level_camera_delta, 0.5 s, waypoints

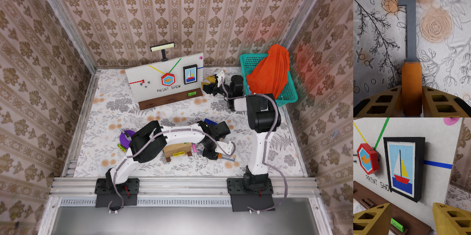R 136 817 685, -77 13 62, 64 8 77, 43. L 165 927 313, 33 93 -13, -26 -5 -96, 18. Camera 949, -2 87 49, 100 3 0

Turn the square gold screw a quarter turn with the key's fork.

R500500500500500500501 L506503514504500495485
